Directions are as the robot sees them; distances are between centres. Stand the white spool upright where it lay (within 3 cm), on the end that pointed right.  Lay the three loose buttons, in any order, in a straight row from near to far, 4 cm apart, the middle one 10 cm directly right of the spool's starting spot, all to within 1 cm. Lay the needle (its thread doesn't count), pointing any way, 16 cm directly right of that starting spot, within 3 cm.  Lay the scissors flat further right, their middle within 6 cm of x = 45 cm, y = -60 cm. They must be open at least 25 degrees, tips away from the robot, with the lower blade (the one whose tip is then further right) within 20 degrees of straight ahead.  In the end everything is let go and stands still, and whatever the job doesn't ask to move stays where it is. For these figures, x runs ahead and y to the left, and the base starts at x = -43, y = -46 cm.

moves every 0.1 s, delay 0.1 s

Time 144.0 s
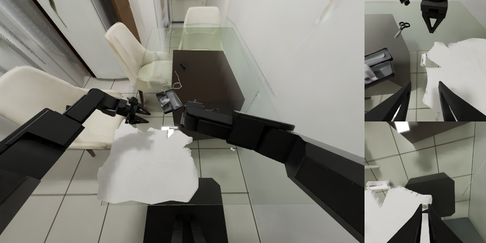C559 R514634320501600503597500477010e574575291 L461620328584554496496500400044e397566270

R499525490497506500500
R500523493498503500500
R501520493
R501517493
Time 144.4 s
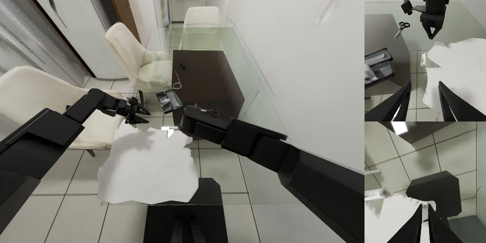C559 R513641319500600502595501470010e572581286 L461620328584554496496500400044e397566270

R501515493
R500514492
R500513492
R500511492
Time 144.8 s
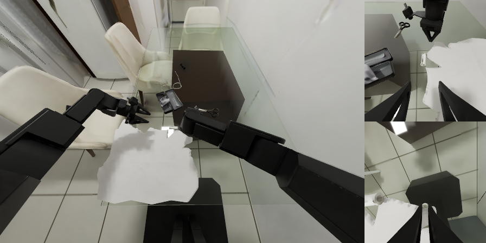C559 R514644319500600502595500469010e571583284 L461620328584554496496500400044e397566270

R500511493
R499511493
R500510492
R500508492e498508491
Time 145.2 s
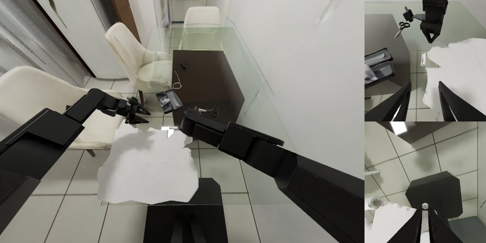C559 R514646320500600502595500469010e570584283 L461620328584554496496500400044e397566270

R500506493e498507492
R498507490
R499506491
R499506491
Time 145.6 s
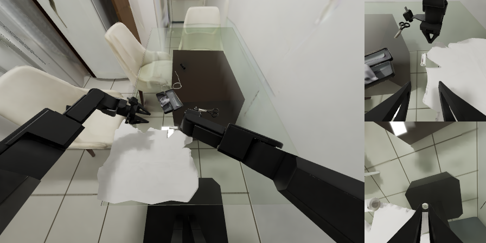C559 R514647320500600502595500469010e570585282 L461620328584554496496500400044e397566270

R500504494
R500502497
R500501498
hold
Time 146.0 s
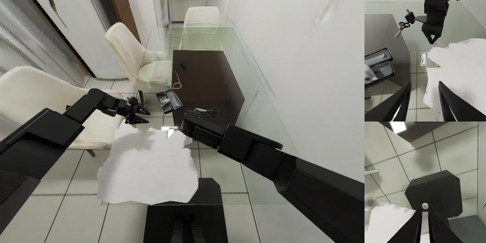C559 R514648318500600501595500469010e570586281 L461620328584554496496500400044e397566270

R499501498
hold
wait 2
R500502500
R500504500
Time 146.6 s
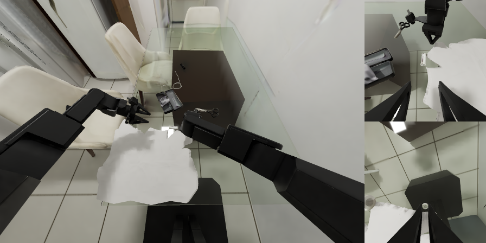C559 R514648318500600501595500469010e570586281 L461620328584554496496500400044e397566270

R500504500
R501502500
R501501501500500500510
R501501500500500500510
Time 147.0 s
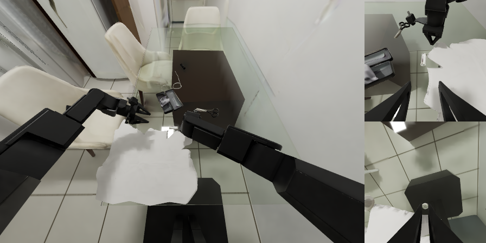C559 R513649318500600500595500470011e570586281 L461620328584554496496500400044e397566270

R503497504500501499508
R505494507
R505484511
R506475513
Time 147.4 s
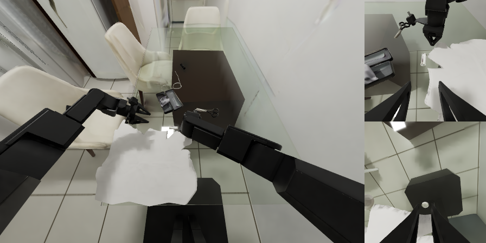C559 R513649317500600498595499469019e570586281 L461620328584554496496500400044e397566270

R513469513504494500517
R521469508504489501517
R532482499503484500509
R534490493503481500500
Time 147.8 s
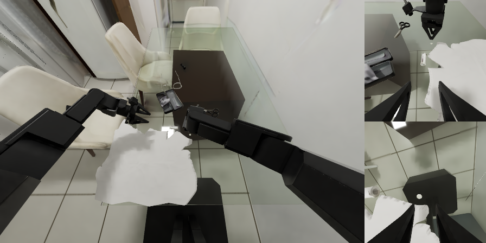C559 R518641318500600498597500477035e577580285 L461620328584554496496500400044e397566270

R535494488502481500500
R535494486501480500500
R535495485501480500500
R536495485501481500500e543476496
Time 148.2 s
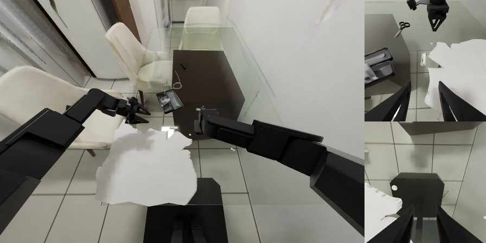C559 R531640314500600500600500505035e593576283 L461620328584554496496500400044e397566270

R536495485501481500500e542473496
R537493488502480499500
R536491492502481500500
R536493489502481499500
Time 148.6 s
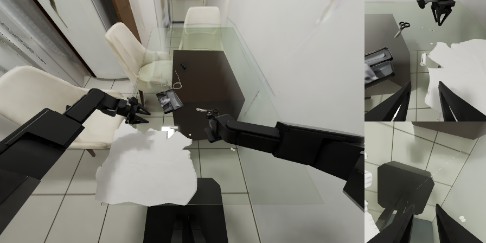C559 R544641306500600499595501532035e608568279 L461620328584554496496500400044e397566270

R537494488502481499500
R536494488502481500500
R536494489502482499500
R534494491501483499500
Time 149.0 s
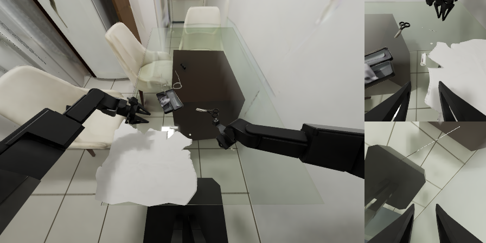C559 R557641300500600499582501557035e620560274 L461620328584554496496500400044e397566270

R521494495501489500500
R517497499502493499500
R513501497502491500500
R513500499501494499500
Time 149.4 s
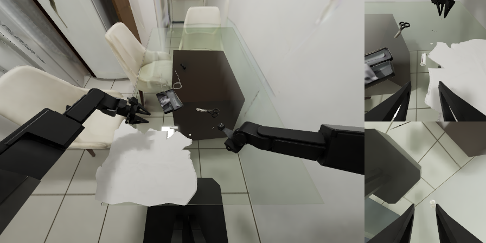C559 R564642297499600499571501570035e626555271 L461620328584554496496500400044e397566270

R513503502
R508506505
R509508504
R507507502
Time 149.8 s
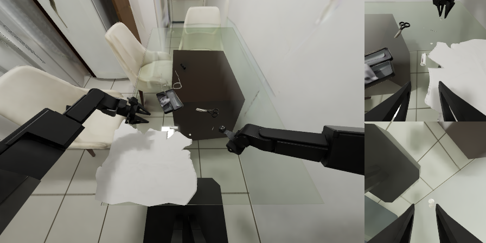C559 R567644296500600500569501572035e627554271 L461620328584554496496500400044e397566270

R505506502
R503508501
R501506499
R500506498
